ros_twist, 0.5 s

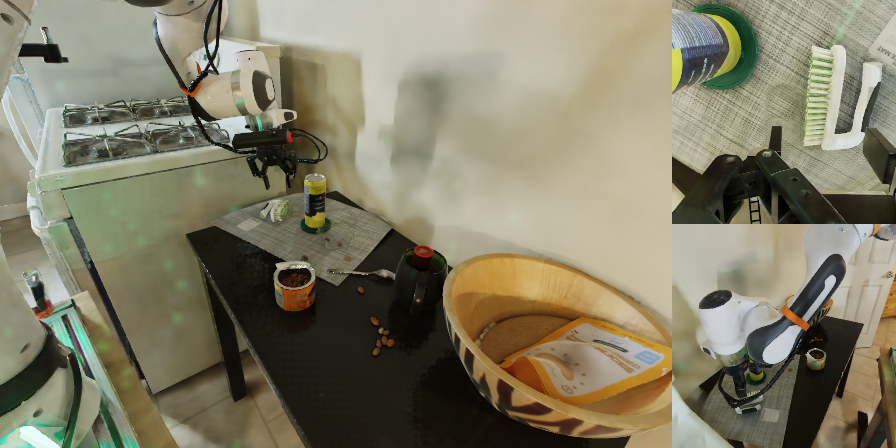R 609 295 96, 10 -14 -99, -64 75 -17, 63. Camera 108 -429 515, 61 59 -53, 71 -70 4

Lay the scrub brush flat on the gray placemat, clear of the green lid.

twist: {linear: {x: 0.006, y: -0.009, z: 0.097}, angular: {x: 0.15, y: 0.12, z: 0.01}}
gripper: {position: 0.088}
